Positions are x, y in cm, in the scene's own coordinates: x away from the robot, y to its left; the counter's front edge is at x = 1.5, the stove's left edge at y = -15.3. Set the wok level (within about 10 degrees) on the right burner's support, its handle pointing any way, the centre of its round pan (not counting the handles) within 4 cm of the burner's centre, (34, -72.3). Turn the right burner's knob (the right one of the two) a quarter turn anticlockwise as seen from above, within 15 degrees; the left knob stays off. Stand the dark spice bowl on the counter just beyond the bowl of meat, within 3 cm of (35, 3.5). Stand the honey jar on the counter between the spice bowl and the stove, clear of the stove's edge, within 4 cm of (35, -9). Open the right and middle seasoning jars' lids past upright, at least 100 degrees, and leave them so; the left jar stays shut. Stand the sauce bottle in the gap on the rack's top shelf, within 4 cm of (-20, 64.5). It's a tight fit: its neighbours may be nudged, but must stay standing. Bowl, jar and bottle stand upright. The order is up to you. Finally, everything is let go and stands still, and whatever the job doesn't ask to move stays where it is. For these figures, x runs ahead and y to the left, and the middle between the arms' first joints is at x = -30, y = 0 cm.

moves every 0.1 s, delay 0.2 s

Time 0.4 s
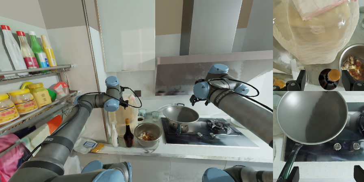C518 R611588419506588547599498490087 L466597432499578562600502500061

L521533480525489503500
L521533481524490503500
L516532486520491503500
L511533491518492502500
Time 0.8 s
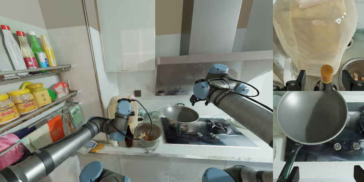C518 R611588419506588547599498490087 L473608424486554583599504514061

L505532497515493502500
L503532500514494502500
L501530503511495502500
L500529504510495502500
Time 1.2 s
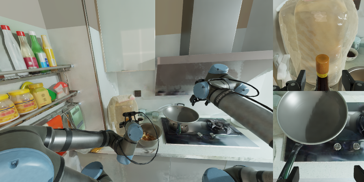C518 R611588419506588547599498490087 L476620422477535591597502524061

L498528505509496502500
L498528505510496502500
L498518504506498501500
L500508502
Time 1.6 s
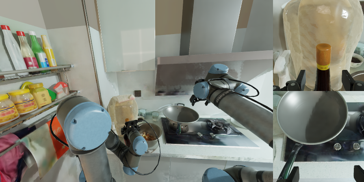C518 R611588419506588547599498490087 L476630424471523593595500530061

hold
hold
hold
L497503511
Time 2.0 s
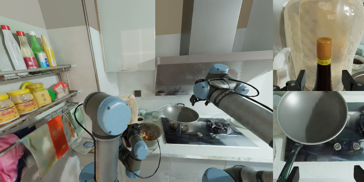C518 R611588419506588547599498490087 L476632425470521593595500530061

L495506523
L492509532
L492508533
L491508531
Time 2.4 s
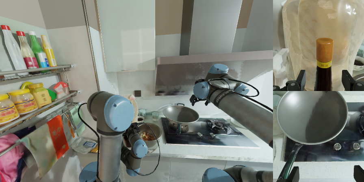C518 R611588419506588547599498490087 L474633431470521593595500530061

L491507530
L494505518
L497502508
hold
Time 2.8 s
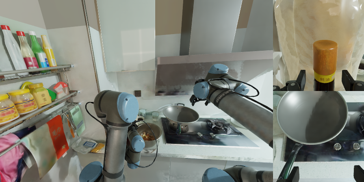C518 R611588419506588547599498490087 L471636441470521593595500531061

hold
L500500500500500500460
L500500500500500500460
L500500500500500500460
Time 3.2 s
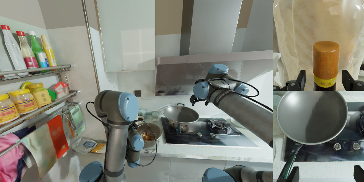C518 R611588419506588547599498490087 L471636441470521593595500530061

L500500500500500500460
L500500500500500500466
L500500500500500500466
L500500500500500500466
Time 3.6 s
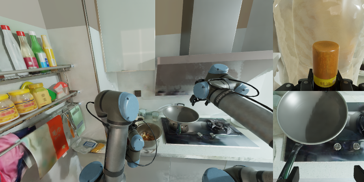C518 R611588419506588547599498490087 L471636441470521593595500530033

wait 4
L499486500
L498471500
L495453498
L494447497
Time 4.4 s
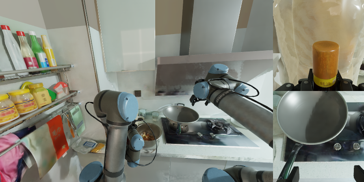C518 R611588419506588547599498490087 L471632441470521593595500530033

L493438493
L492432490
L490428486
L488428484
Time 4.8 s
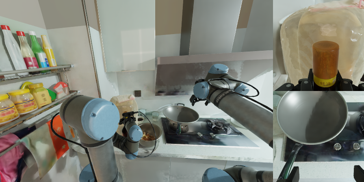C518 R611588419506588547599498490087 L469612439470521593595500530033

L484429485501497499490
L480429486501495499490
L474431487501492499490
L470433487500491500490
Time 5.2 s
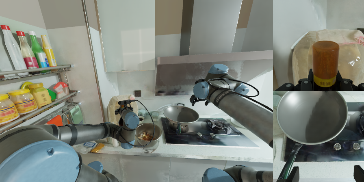C518 R611588419506588547599498490087 L464587434468521592594500533033

L464435489500489500490
L461436490501487500490
L459438491501486500490
L458439491501485500490
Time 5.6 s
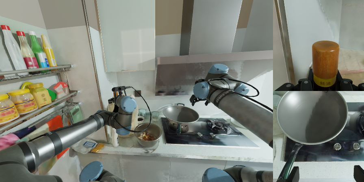C518 R611588419506588547599498490087 L452564430456521587590500545033

L457439490501485499490
L457440490501485499490
L458439489501485500490
L459439488500485500490
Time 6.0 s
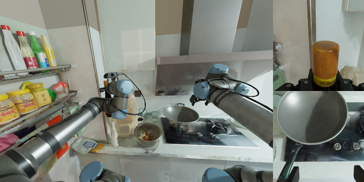C518 R611588419506588547599498490087 L437542427441521578580500560033

L460439487500485500490
L461439485500485500490
L463439483501485500490
L464438480501485500490
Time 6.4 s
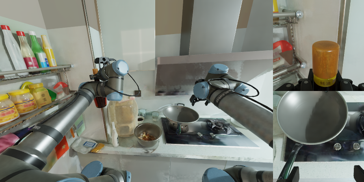C518 R611588419506588547599498490087 L422521422428521566567500574033

L466438478501484500490
L467438476500484500490
L469438474500484500490
L470438472501485500490
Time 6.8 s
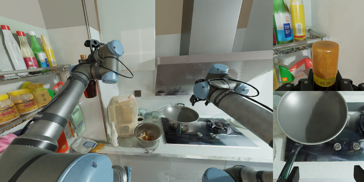C518 R611588419506588547599498490087 L410499415416521550552500586033

L472439470501484500490
L473439469501484500490
L474439467500484500490
L475439467500485500490
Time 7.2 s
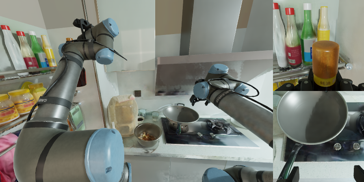C518 R611588419506588547599498490087 L400477405408521533534500594033

L473441466500484500490
L471443465501484500490
L463454462501484500490
L458464461500485500490
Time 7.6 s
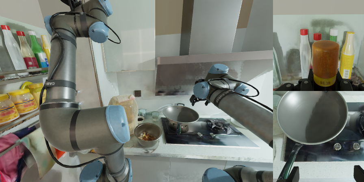C518 R611588419506588547599498490087 L390455393403521515515500599033

L458481465500488500490
L464489471500490501490
L480498484500495500490
L493498491
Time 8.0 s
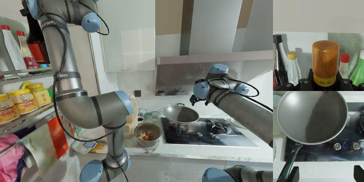C518 R611588419506588547599498490087 L375446381402521499499500600033

L502499498
hold
L501498499
L501498499
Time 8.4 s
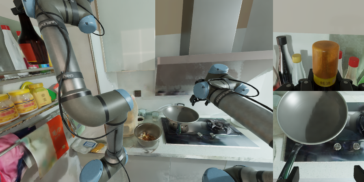C518 R611588419506588547599498490087 L373446379402522497497500600033

hold
hold
hold
L485501499500498500490
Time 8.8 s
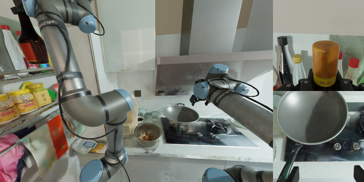C518 R611588419506588547599498490087 L374446379402521497497500600033

L471501498500497500490
L455502496500495500490
L452501497500495500490
L451504497500494500490
L454506497500494500490
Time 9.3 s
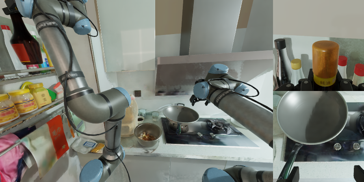C518 R611588419506588547599498490087 L361446378403521492492500600033

L470515497500496501490
L482522498
L495527498
L499525497
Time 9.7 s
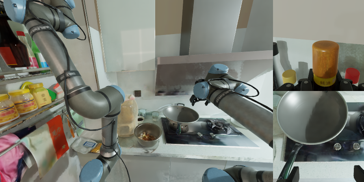C518 R611588419506588547599498490087 L348451377403521487487500599033

L501517498
L501507499
hold
hold
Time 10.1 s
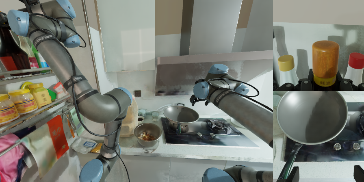C518 R611588419506588547599498490087 L348458377403521487487500599033

hold
L500500500
L500501500
L500502500
L501503500
L501503500
L501502500
L500502500
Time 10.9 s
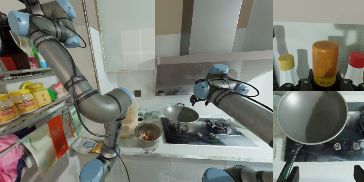C518 R611588419506588547599498490087 L348459376403521487487500599033

L501502500
L501503500
L501503500
L500500500
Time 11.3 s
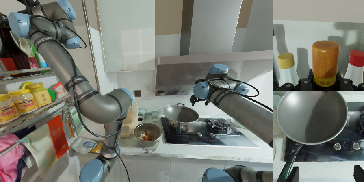C518 R611588419506588547599498490087 L348459376403520487487500599033

L500500500
L499499500
hold
hold
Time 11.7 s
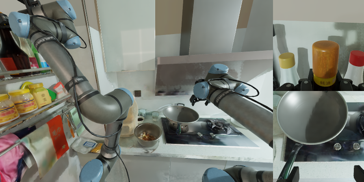C518 R611588419506588547599498490087 L348459376403520487487500599033

hold
hold
R508505502499505501460 L500500500500500501521
R515509505498509502460 L500500500500500501521
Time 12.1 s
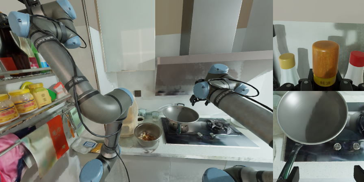C518 R611588419506588547599498490087 L348459376403520487487500599033

R527517509497517504460 L501500500500500501521
R532521511496520506460 L502500500500500500516
R539525512495524507469 L515501503500502500500
R540525513494524507477 L529500505500504500500
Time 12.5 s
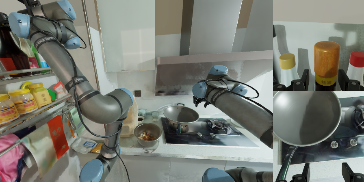C518 R619593422510590542596502473047 L348459376403520487487500599054

R540525513495525506491 L550502508500507499500
R540524514495525506500 L560504509500508499500
R540525513495526506500 L560523511500509499517
R541524514495526507500 L551539511500509498517
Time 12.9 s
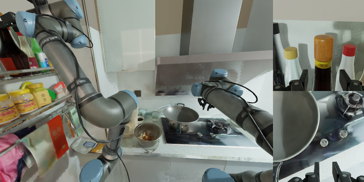C518 R633603426514594532583506445025 L363459378402520494494500600054

R540525513495525507500 L533558510500507497517
R540525513495525507500 L521564509500506497505
R540526513495525506500 L509570510500503497500
R540526513495525506500 L506569511500501496500
